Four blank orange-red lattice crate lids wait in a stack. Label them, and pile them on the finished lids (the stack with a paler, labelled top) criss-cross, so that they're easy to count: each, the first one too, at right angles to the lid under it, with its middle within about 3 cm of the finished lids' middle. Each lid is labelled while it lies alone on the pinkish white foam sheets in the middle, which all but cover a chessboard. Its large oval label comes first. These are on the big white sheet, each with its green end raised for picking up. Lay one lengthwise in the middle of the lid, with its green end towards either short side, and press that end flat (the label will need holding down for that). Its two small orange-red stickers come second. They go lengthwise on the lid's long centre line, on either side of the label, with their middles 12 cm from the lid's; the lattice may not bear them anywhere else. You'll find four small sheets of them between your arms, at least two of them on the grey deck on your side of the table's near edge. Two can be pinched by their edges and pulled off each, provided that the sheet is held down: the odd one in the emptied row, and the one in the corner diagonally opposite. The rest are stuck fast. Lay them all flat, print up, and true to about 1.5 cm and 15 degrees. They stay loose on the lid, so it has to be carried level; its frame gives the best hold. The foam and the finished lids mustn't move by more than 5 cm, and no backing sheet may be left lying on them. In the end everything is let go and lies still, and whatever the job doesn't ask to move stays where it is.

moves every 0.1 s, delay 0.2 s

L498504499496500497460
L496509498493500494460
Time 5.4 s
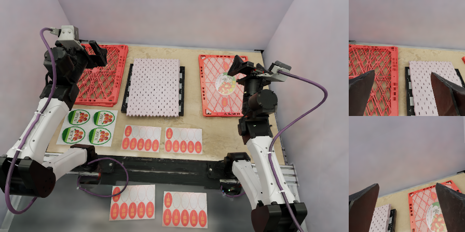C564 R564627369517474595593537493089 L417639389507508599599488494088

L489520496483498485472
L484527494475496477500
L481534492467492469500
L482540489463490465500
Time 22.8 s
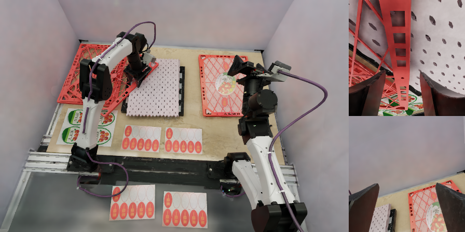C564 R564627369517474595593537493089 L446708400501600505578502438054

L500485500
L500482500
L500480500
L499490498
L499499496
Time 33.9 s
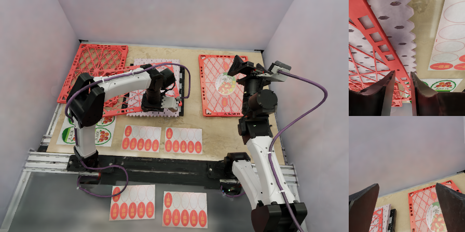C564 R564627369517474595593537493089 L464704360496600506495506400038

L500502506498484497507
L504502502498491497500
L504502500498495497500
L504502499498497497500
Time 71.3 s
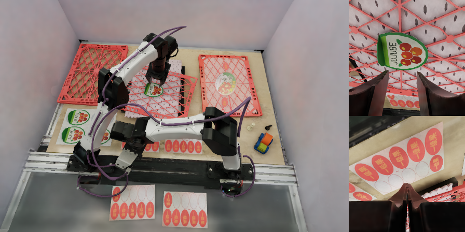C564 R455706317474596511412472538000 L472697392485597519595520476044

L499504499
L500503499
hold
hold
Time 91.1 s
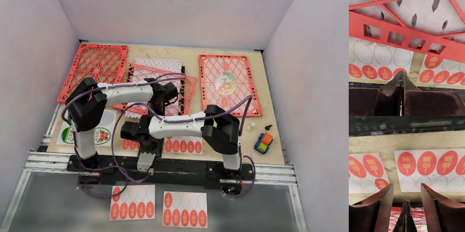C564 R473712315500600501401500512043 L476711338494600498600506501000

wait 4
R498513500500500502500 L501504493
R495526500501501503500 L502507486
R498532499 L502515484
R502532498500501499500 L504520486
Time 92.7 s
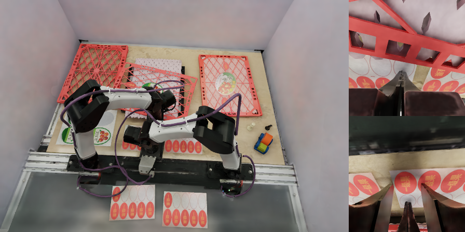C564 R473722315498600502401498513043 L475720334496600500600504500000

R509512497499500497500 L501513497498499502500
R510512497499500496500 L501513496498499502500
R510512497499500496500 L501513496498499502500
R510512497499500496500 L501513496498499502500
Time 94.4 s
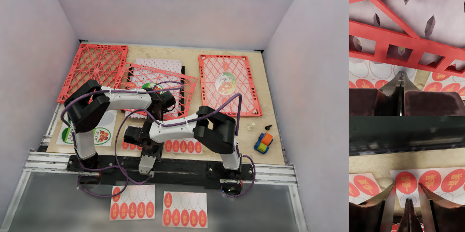C564 R473722315498600502401498514034 L475720334496600500600504500000

R508512497499499497490 L501512498498498502500
R508512497499499497490 L501512498498498502500
R507512497499499497495 L501512498498498502500
R507512497499499497500 L501512498498499502500
R507512497499499497500 L501512498498499502500
R506512497499499497500 L501512498498498502500
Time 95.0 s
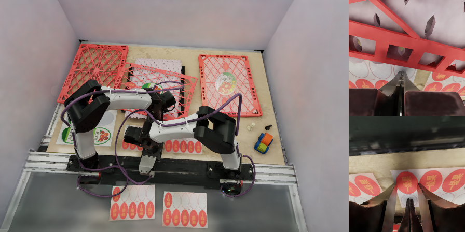C564 R474722315499600502401498514032 L475720334496600500600504500000

R507512497499499497504 L501512498498499502500
R507512497499499497500 L501512498498498502500
R507512497499499497500 L501512498498498502500
R507512497499499497500 L501512498498499502500
R507512497499499497500 L501512498498499502500
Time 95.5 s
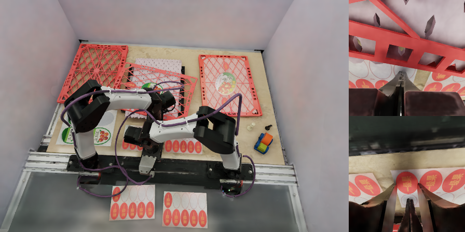C564 R474722315499600502401498514032 L475720334496600500600504501000

R507512497499499497500 L501512498498498502500
R507512497499499497500 L501512498498498502500
R507512497499499497500 L501512498498498502500
R507512497499499497500 L501512498498499502500
R507512497499499497500 L501512498498499502500
R507512497499499497500 L501512498498499502500
R507512497499499497500 L501512498498498502500
R507512497499499497500 L501512498498499502500
R507512497499499497500 L501512497498499502500
R507512497499499497500 L501512498498499502500
R507512497499499497500 L501512498498498502500
R507512497499499497500 L501512498498498502500
R507512497499499497500 L501512498498499502500
R504506498499499497500 L501512498498498502500
R501500500499499497500 L501512498498499502500
R501496500499499497500 L501512498498499502500
R500491500 L501512498498499502500
R499487500 L500512498498498502500
R499483500 L501512498498498502500
R499479500 L501512498498499502500
R500476500 L501512497498499502500
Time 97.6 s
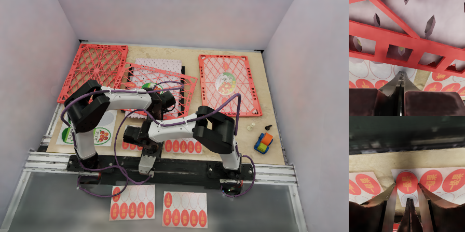C564 R474721315500600502401500514032 L475720334496600500600504501000

R500470500500499500490 L501512498498498502500
R500465500 L501512498498498502500
R500468500 L501512498498499502500
R501473500 L500512498498499502500
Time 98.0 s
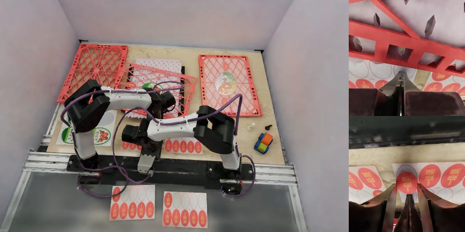C564 R473717315502600501401502514032 L475720334496600500600504501000

R502479499 L501512498498498502500
R502482499 L501512498498499502500
R499484500 L501512498498499502500
R498489500 L501512498498498502500
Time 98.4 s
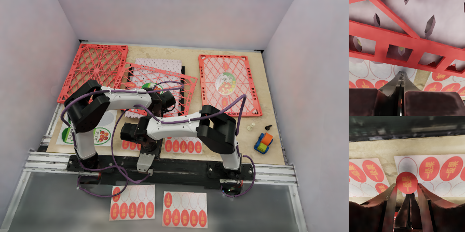C564 R474713315502600501401502514032 L475720334496600500600504501000

R498496500 L501512498498499502500
L501512498498499502500
R500503500 L501512498498498502500
R499503500 L501512498498499502500
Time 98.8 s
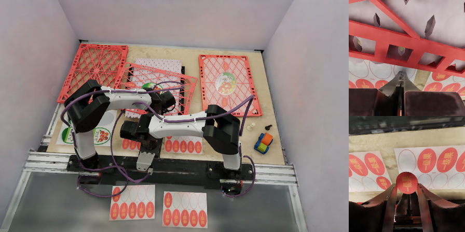C564 R474710315501600501401500514032 L475720334496600500600504501000

R499503500 L501512498498499502500
R499503500 L501512498498499502500
R499503500 L501512498498499502500
R499502500 L501512498498498502500
R499502500 L501512498498499502500
R499502500 L501512498498499502500
R499502500 L501512498498499502500
R499502500 L501502498498499502500
R499502500 L501492498498499502500
R499502500 L491473499498494502500
R500502500 L481453501498490502500
R502500507500505500490 L454449506499479501540
R504498514500511500490 L431449512500469499540
R510491535500526501490 L411460513500461499540
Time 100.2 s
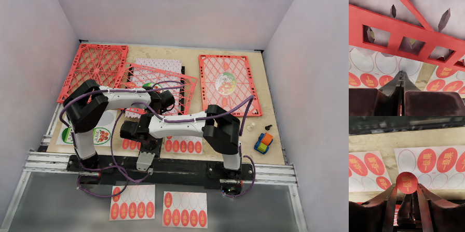C564 R473711315500600501401500514032 L468712336495600499599505511023

R515485553500541501490 L402473507497458502510
R521481568500554501490 L406480509496459502506
R526481572500560500490 L410481513496459501500
R530484570499563498490 L414483522497460501500
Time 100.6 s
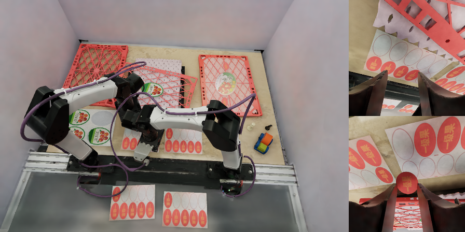C564 R475706334497600503413495548032 L439704344497600498584504555048

R532487568498564498490 L417485527496461500500
R534491568497565498490 L425487536497464500500
R535495567497565498490 L430487549499464499500
R534499565496565498490 L434490555499464499500
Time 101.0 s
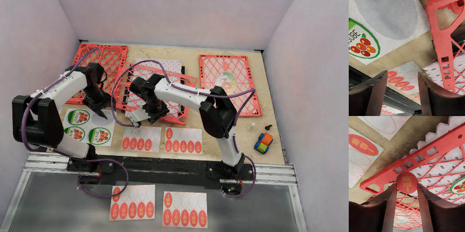C564 R483702361497600506457493590032 L412701355498600495549506587048

R533502563496564499490 L435492558499462499500
R527513543495551499490 L448501547499468499500
R522523523495538498490 L461510536500473499500
R514522501494523498490 L482513517499483499500
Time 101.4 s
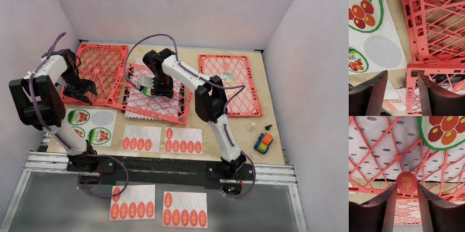C564 R492703384498600508508493599032 L393701372500600495518505598048

R503517493496512498490 L492510511500490500500
R500508493498507500490 L497502509502495500500
R501506493498505500490 L498498507502497500500
R501505493498504500490 L499497504
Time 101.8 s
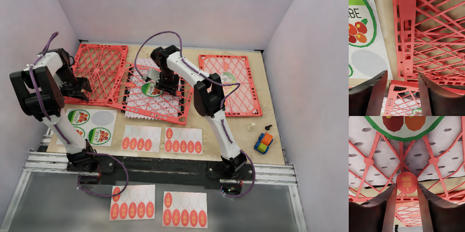C564 R496709386501600503524496597032 L389706375501600492506507600048

R499502495499504500490 L500497502
R499501496499503500490 L500497502
R499501496499503500490 L500497502
R499501496 L500497501
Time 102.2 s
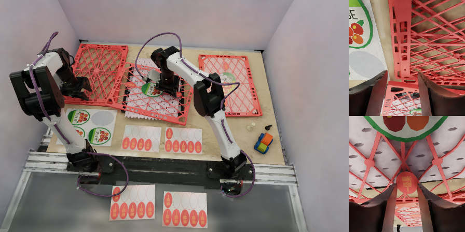C564 R496710385502600503526497597032 L389706376501600493505507600048

R499501497 L500497502
R500501497 L499497502
L499497502
hold
